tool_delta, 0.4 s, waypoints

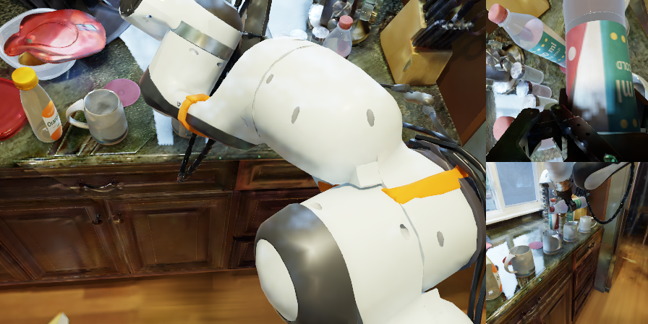R 104 667 659, 65 69 33, -17 55 -82, 63. Camera 1091, 8 84 54, 100 -9 0

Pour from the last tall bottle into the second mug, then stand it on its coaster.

R474524485503507489459
